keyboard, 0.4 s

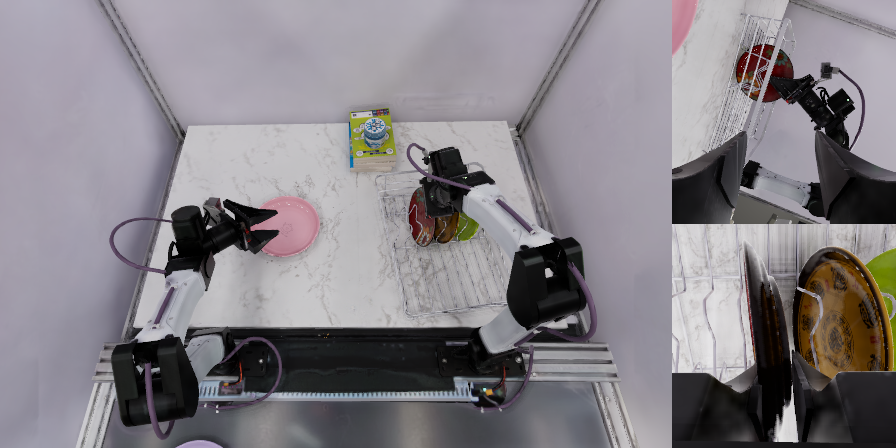R 225 845 513, -5 87 49, 99 -1 11, 14. L -176 765 442, 69 30 66, 6 -93 36, 56. Camera 955, -3 87 49, 100 3 0

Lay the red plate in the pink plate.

R> a3 r1 x14 L> d6 r10 i1 l3
